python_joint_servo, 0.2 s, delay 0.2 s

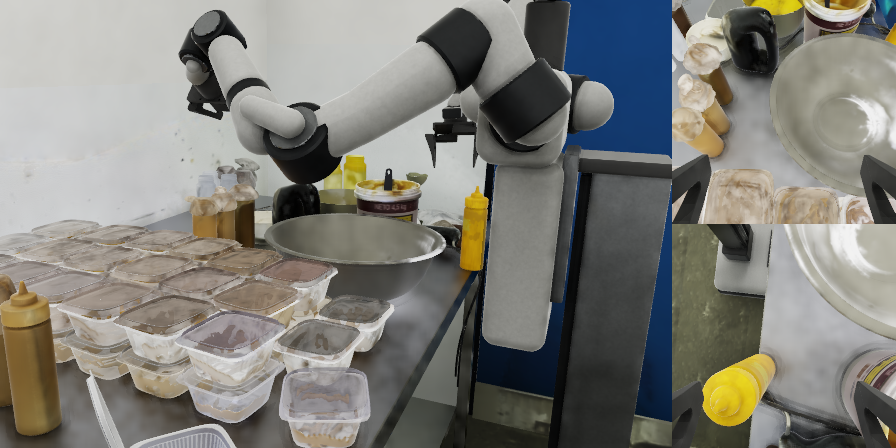R joints -3 141 -39 -96 46 -67 -66, 208 -474 265, -12 43 -89, 99 13 -7, 89. L joints -50 18 -20 -99 4 48 -85, 531 -42 389, -2 -79 -61, -100 3 0, 87. Camera -99 957 486, 38 -89 -25, -92 -40 2
right.servo_j([-0.057, 2.463, -0.685, -1.682, 0.796, -1.175, -1.158])
right.gripper.move(0.089)
left.servo_j([-0.872, 0.312, -0.351, -1.727, 0.078, 0.830, -1.479])
left.gripper.move(0.087)

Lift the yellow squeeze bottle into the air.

right.servo_j([-0.060, 2.352, -0.955, -1.539, 1.068, -1.209, -1.208])
left.servo_j([-0.963, 0.221, -0.468, -1.653, 0.150, 0.706, -1.526])
left.gripper.move(0.089)
